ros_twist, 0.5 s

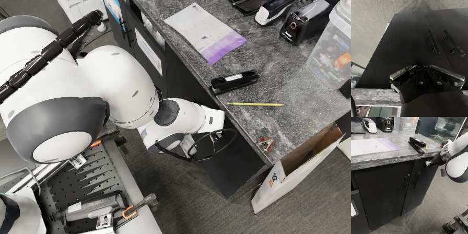R 691 -7 -101, 61 -1 -79, 1 100 0, 0. Camera 367 -263 706, 22 39 -89, 87 -49 0

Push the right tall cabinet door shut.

twist: {linear: {x: -0.041, y: 0.002, z: 0.024}, angular: {x: 0.01, y: 0.03, z: 0.01}}
gripper: {position: 0.000}
